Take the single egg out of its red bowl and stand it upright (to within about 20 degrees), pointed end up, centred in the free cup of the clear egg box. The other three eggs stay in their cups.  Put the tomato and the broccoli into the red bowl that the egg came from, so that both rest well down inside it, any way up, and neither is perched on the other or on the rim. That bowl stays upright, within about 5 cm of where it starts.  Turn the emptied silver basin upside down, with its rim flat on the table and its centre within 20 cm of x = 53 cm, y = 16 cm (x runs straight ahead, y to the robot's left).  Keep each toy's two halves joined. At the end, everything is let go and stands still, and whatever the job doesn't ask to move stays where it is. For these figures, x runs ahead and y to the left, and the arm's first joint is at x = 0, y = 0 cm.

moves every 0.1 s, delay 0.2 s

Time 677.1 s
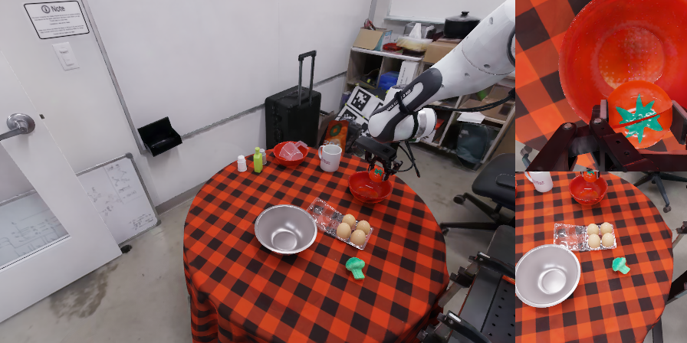C538 R606666448501600500445500583057e620525359

R502501501
R501500499
hold
hold
hold
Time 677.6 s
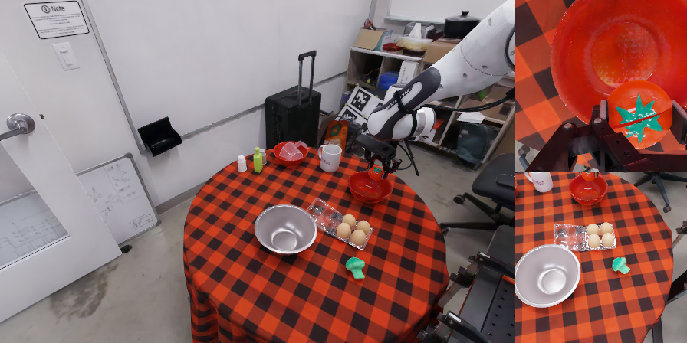C538 R606666450500600501445500583057e620526360

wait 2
R500502499
R500505499
R500512498
R500519498
R500525498
R499530501
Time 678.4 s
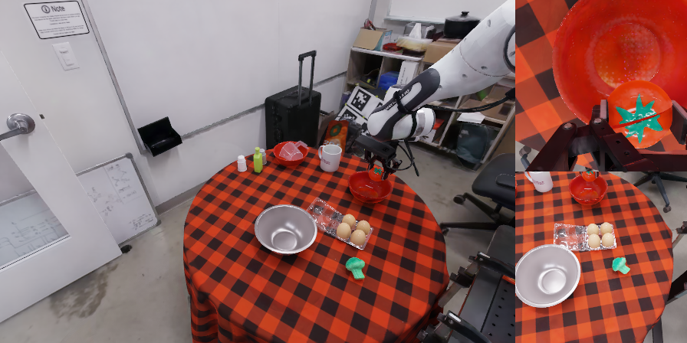C538 R607668449501600499445501583057e620527360

R498529503
R498528505
R497523506
R497519507
R497513507
